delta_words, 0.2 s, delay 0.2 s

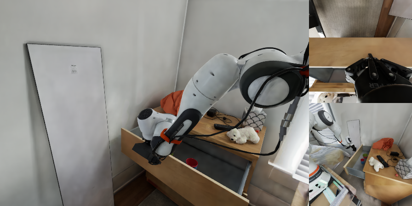R 71 578 689, 26 91 32, -76 -1 65, 1. Camera 504, 3 35 94, 100 -7 0

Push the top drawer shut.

R right 45 down 2 away 53 tipaway 1 tipright 1 close 1
